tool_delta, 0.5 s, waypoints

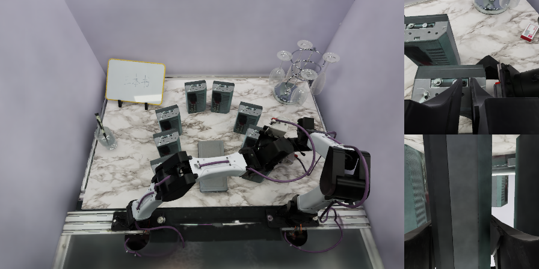R 252 837 444, -75 62 24, -31 -1 -95, 59. L 258 755 438, 29 26 92, 95 3 -31, 13. Camera 940, 1 87 50, 100 -1 0

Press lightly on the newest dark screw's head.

R500500500500500500489 L504500499501502498501
